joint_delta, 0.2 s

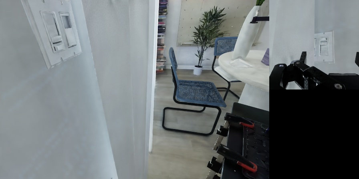R joints -8 -47 54 -143 -10 154 57, -361 404 457, 1 83 -55, -100 1 0, 85. Camera -488 285 433, 69 51 -52, 58 -81 -2

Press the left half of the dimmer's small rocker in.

done
